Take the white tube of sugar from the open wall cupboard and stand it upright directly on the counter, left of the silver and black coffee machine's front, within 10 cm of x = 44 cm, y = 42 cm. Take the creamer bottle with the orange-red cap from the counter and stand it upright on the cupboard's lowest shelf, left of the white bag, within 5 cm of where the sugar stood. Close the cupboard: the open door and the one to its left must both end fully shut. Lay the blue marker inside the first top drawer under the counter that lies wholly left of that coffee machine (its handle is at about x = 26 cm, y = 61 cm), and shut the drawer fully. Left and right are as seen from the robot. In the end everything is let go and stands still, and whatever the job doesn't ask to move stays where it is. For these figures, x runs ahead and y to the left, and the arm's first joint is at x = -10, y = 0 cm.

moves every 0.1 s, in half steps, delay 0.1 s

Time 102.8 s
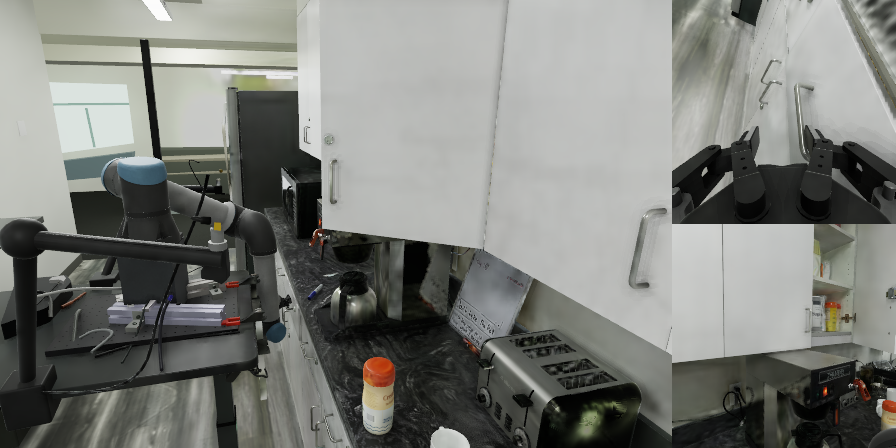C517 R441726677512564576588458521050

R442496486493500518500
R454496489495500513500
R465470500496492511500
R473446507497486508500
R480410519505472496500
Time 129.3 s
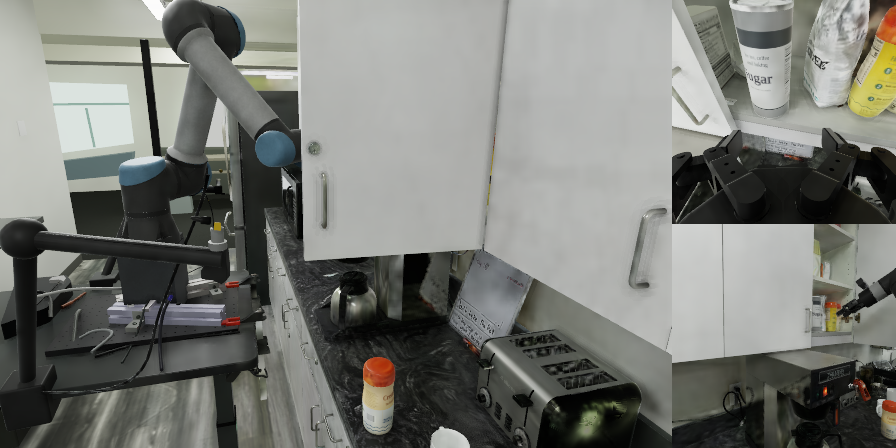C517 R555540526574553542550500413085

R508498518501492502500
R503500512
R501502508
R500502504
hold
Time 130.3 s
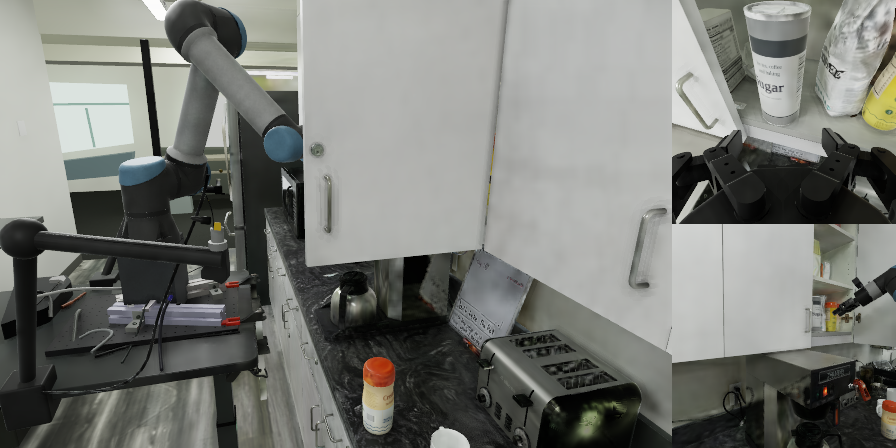C517 R556540529572553545553500415085

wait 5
R532502519
R566508542
R593510560
R612512574
R613510576
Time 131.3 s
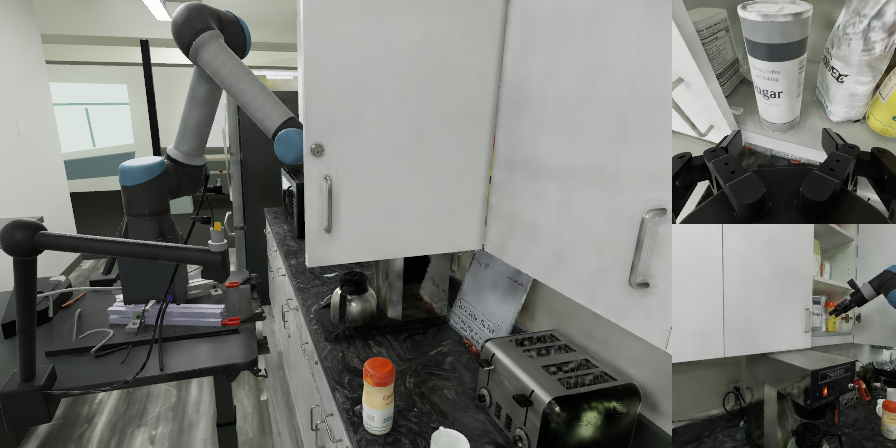C517 R563541533572554545553501415085

R609508573
R596506566
R586504559
R560502544
R539500531
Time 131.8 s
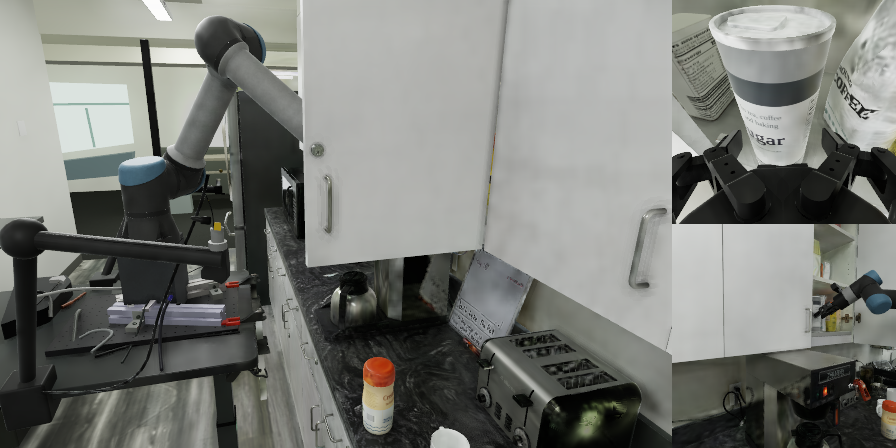C517 R578542542572553545553500415085

R523500518
R512500512
R508500508
R505500507
R502500504
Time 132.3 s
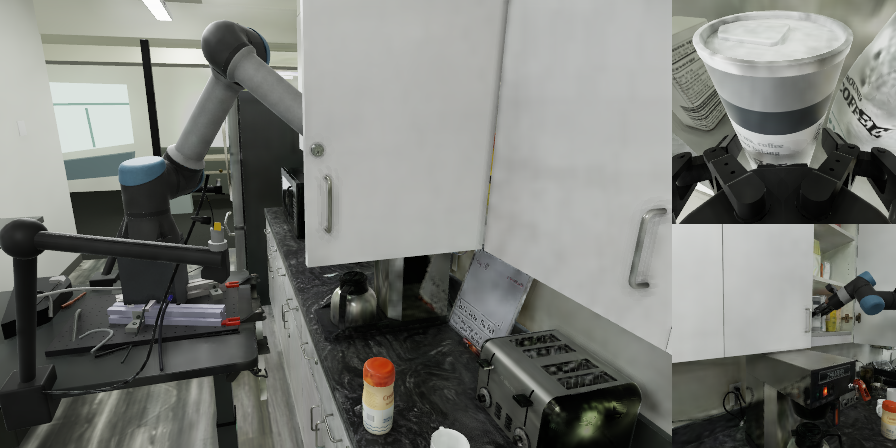C517 R581543544572553545553500415085

hold
hold
hold
hold
R497500499499500498460
R497500499499500498460
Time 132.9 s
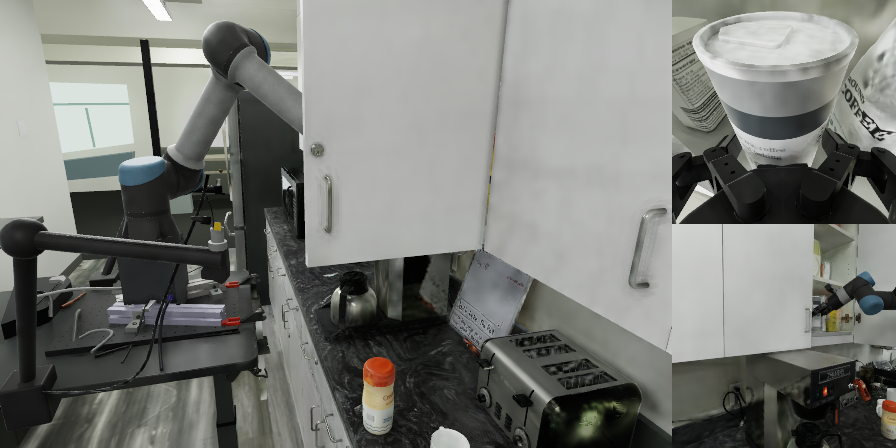C517 R581543545572553545553500415085

R497498499499500498460
hold
R476488484500500500460
R452480468500500500460
R415478445500500500460
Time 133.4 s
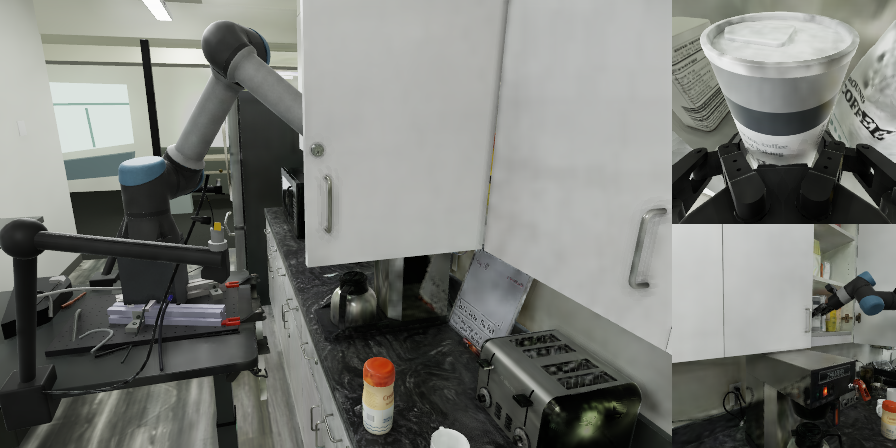C517 R579542544572553545553500415067

R386476427500500500460
R359478439
R338480456500502500490
R338484519500506500490
R342486574499508498490
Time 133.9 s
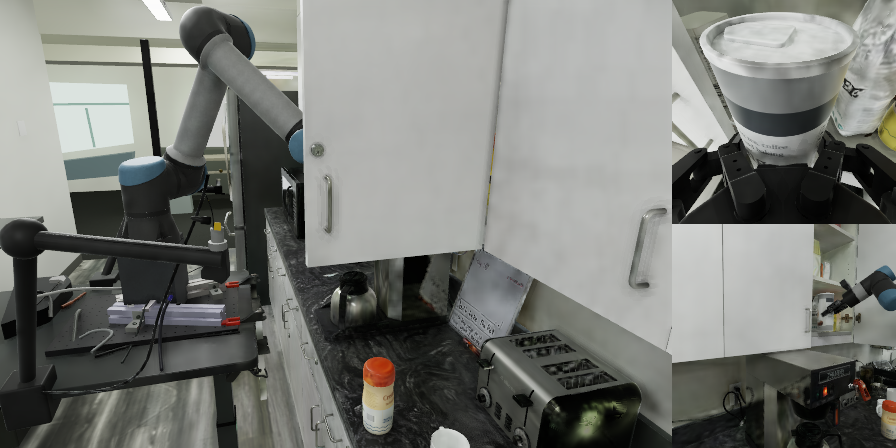C517 R560540536571554545553501415067

R353490624499512498490
R361494657499512498490
R370498679501514497490
R377502690501514497490
R383508696501514497490
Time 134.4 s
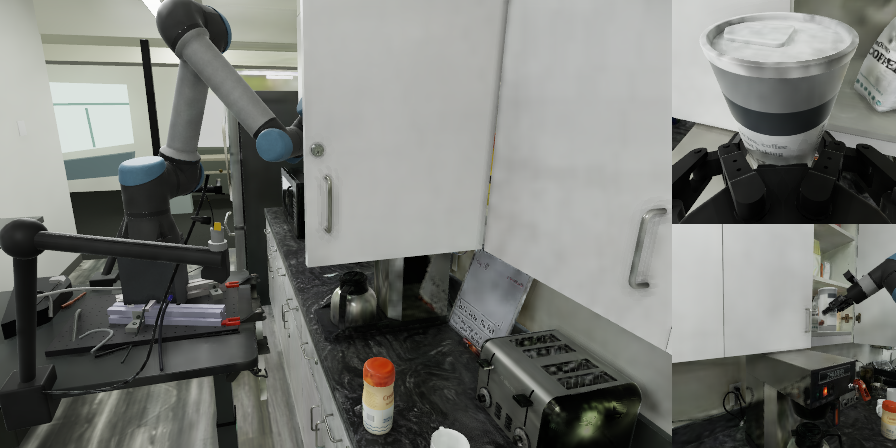C517 R539541557574554540548500412067

R390510699501514497490
R398516704501514497490
R403520707501516497490
R414528711501516497490
R421536712499516498490
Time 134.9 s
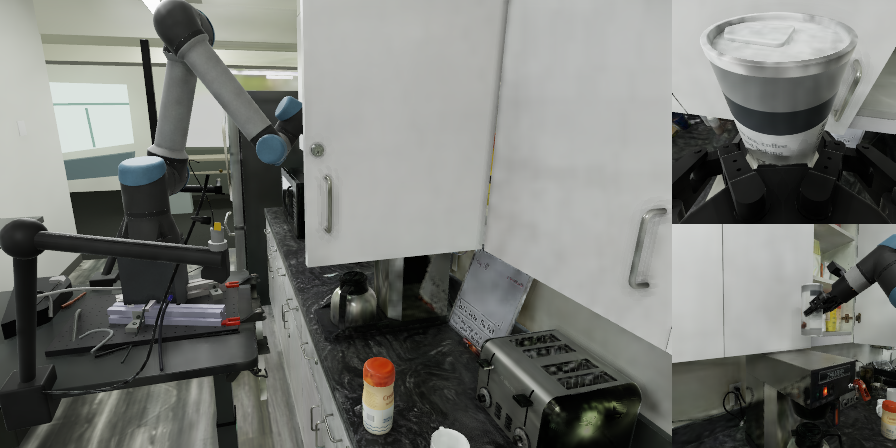C517 R523544588577554535541500409067

R429550711499518498490
R437562710501518497490
R442584701501518497490
R445604691501518497490
R448634668501516497490
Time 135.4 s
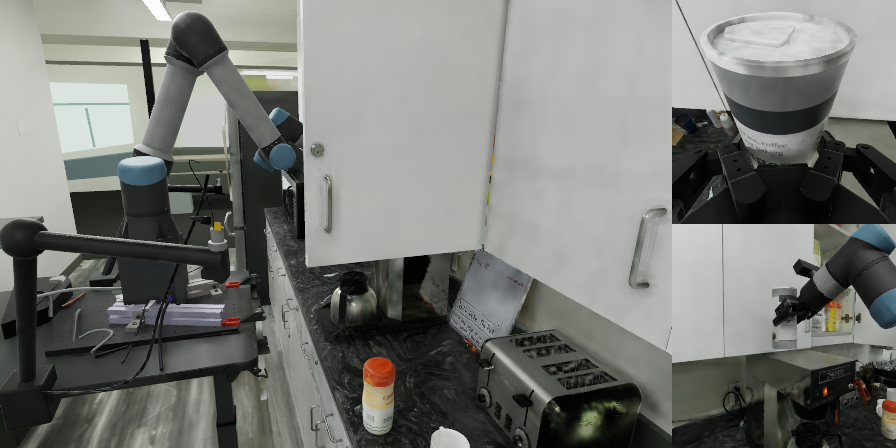C517 R513554619580554527532500405067

R449656646501516497490
R453680614501514497490
R457696588501512497490
R463710561501512497490
R471716543501510497490
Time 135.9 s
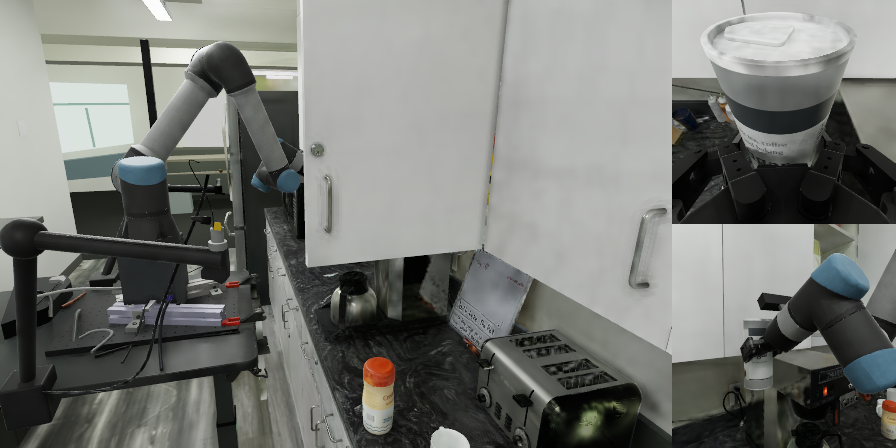C517 R506580637582554521525499403067

R480722530501510497490
R488724523502510499490
R502726519502510499490
R513726516502510499490
R528726514502510499490
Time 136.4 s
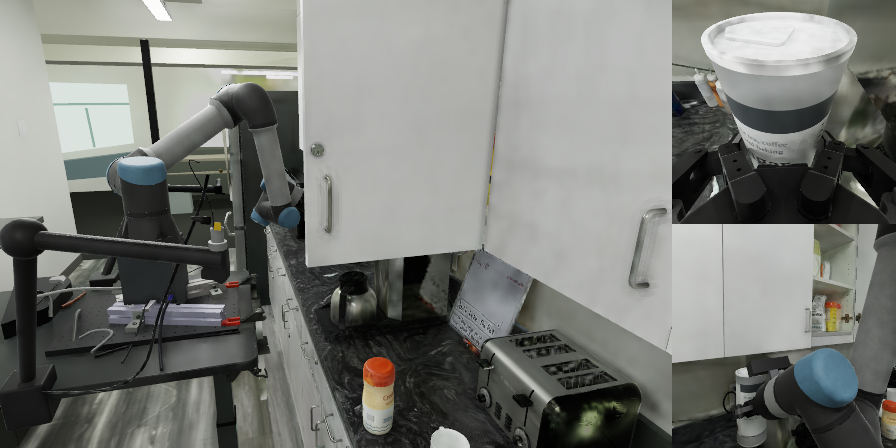C517 R504614641583554517520500402067

R539724514501510497490
R554722514501510497490
R565720514501510497490
R552664510502508499490
R539612505500506500490
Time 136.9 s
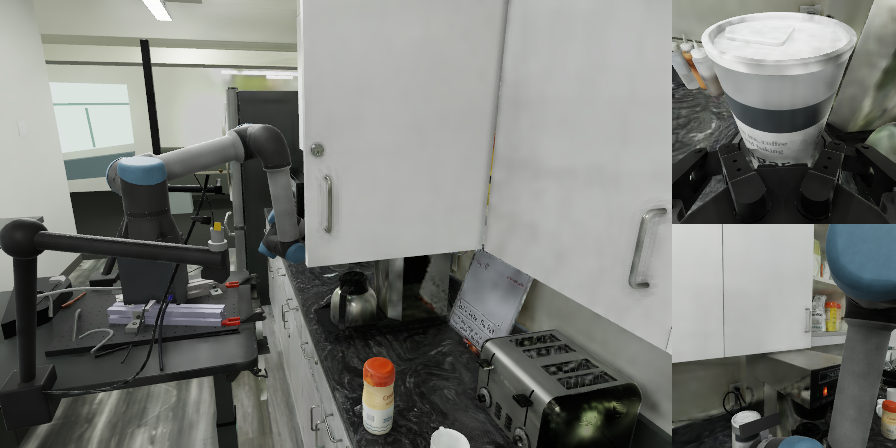C517 R511648644584553513516500401067

R524562501
R515530500
R508512499
R506504499
R506500498
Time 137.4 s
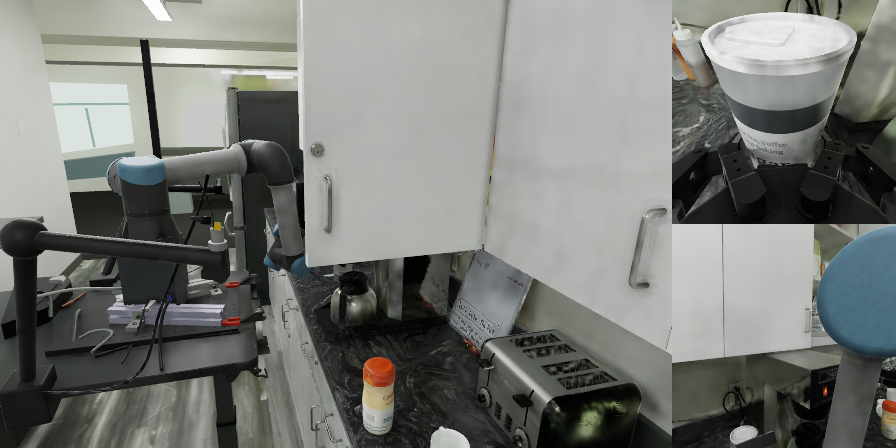C517 R514656644584553512514499401067

R504498498
hold
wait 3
R498528501
R498558501
R499584503
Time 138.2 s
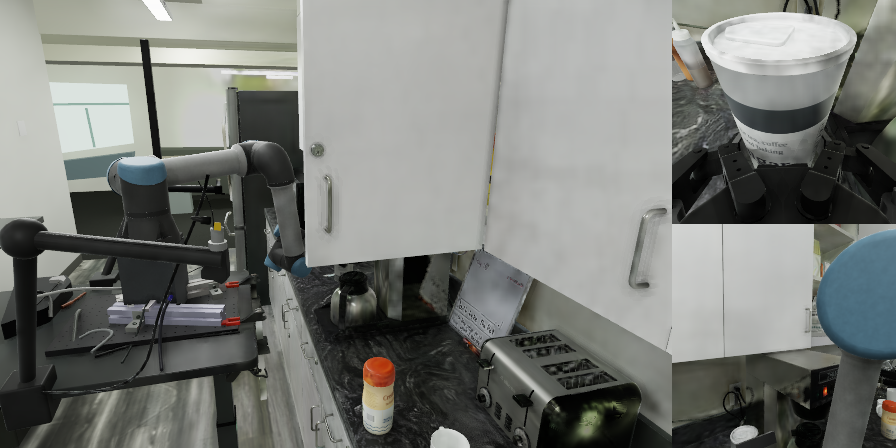C517 R514657644584553511514500401067

R499598503
R499592503
R498582501
R496558502
R496538502
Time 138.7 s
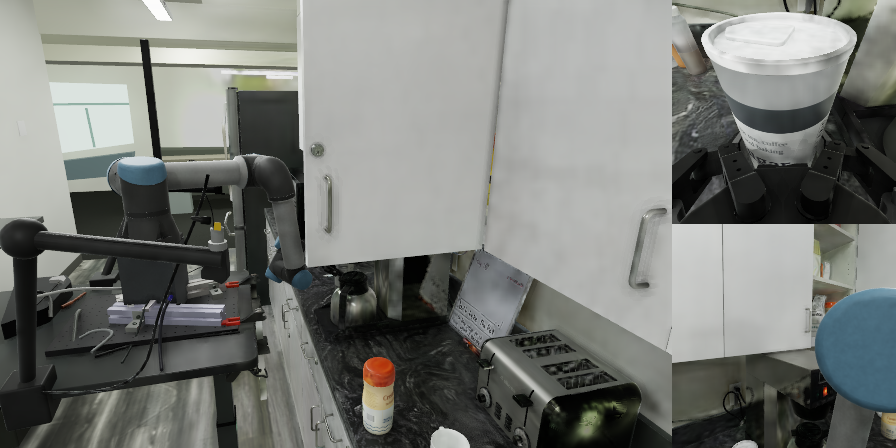C517 R514670644584553511514500401067

R496522502
R496512502
R498506501
R499504503
hold
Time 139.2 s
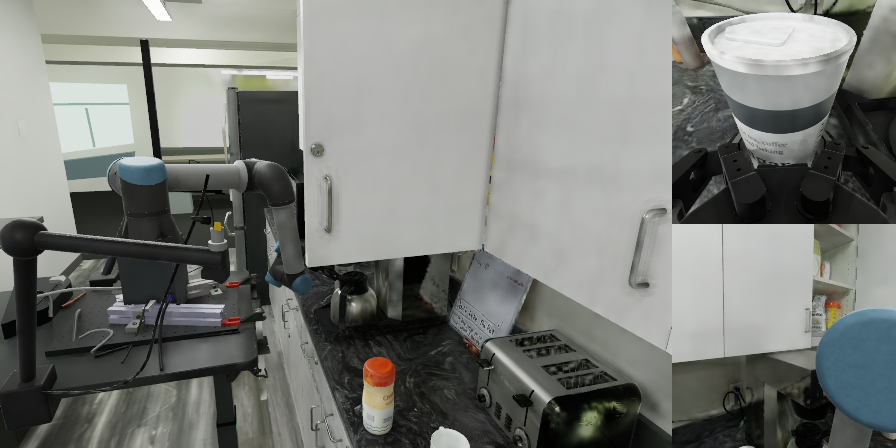C517 R514673644584553511514500401067

hold
hold
hold
hold
R498500501500500500518
R498500501500500500518
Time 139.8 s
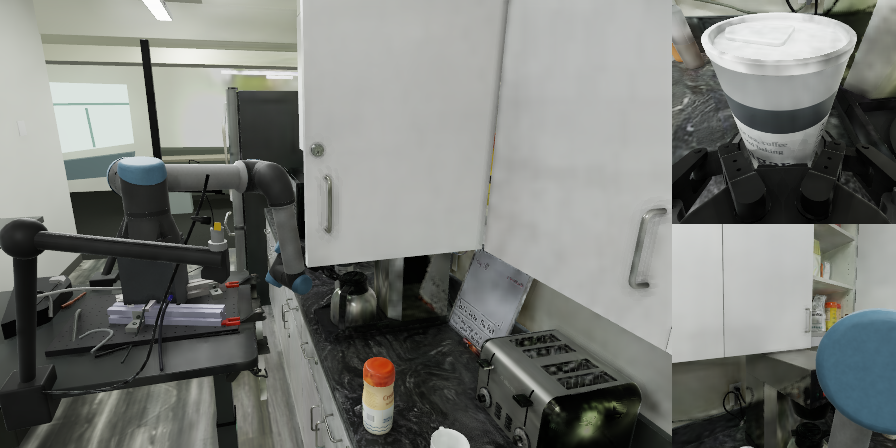C517 R514673644584553511514500401067

R498500501500500500518
R498500501502500499518
R467486494500500500514
R434474489
R402440479496496506500
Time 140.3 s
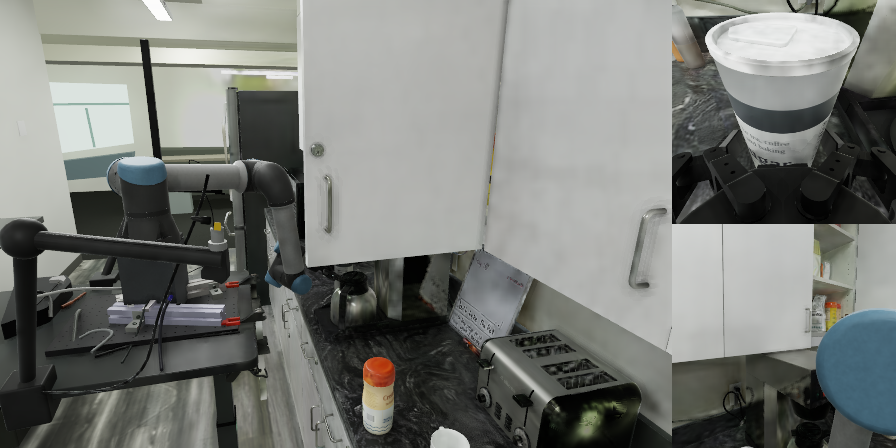C517 R512673644584553512514500401085

R383408470492494512500
R372374461489488520500
R371348453485486526500
R373332443483482531500
R375322436482480534500
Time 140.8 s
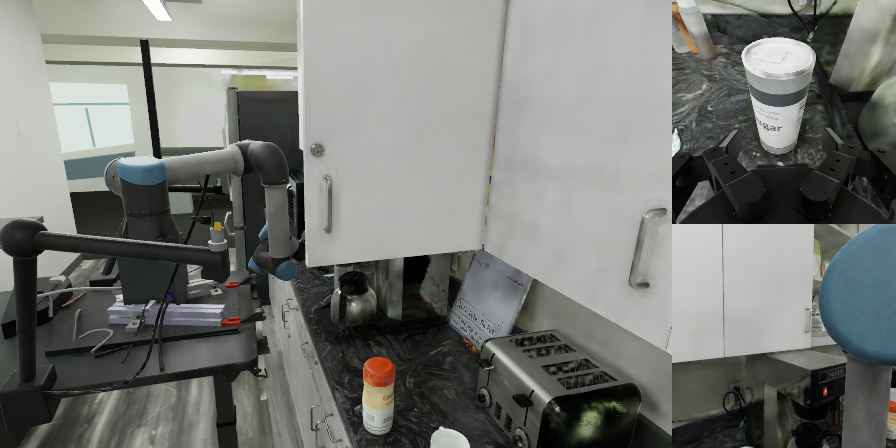C517 R494657639578561513519496402085

R382316422482480534500
R389314413482478534500
R402314398484478533500
R413316387485478530500
R430320371487478530500
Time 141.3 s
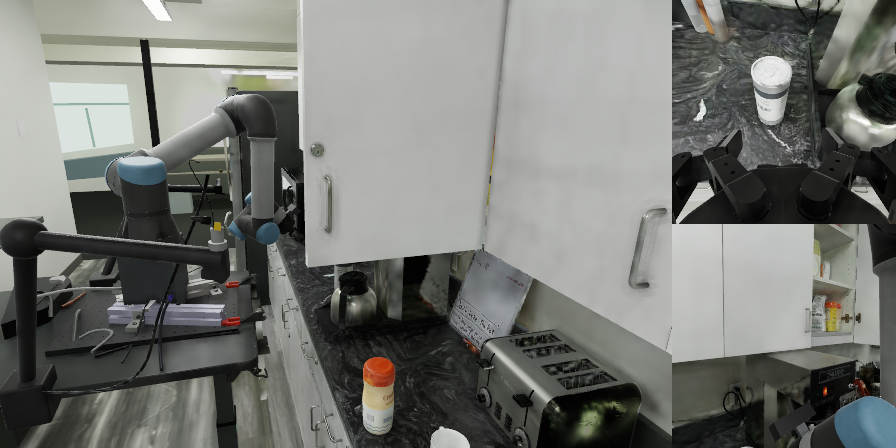C517 R477629627564575514531491405085

R445324360489478526500
R465334347493478525500
R483342338494478522500
R507356327499478518500
R527366319501480513500
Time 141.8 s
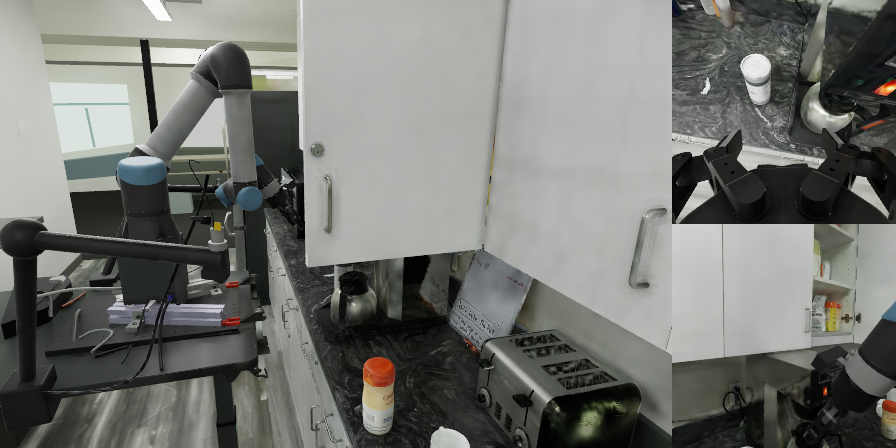C517 R472604605552584517544492410085

R544382312504480509500
R556394306505482507500
R565410300506482504500
R569424294507482501500
R568442288506482498500
